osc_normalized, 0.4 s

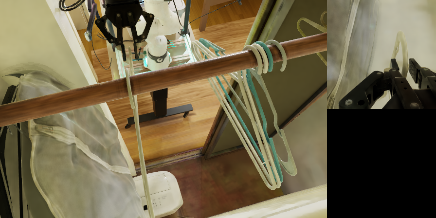R 541 -179 914, 70 -7 -71, 10 100 0, 20. Camera 917 -191 1394, -41 10 -91, 24 97 0

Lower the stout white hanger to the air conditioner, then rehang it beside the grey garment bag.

[-0.133, 0.018, 0.001, 0.000, 0.000, 0.000, -0.91]
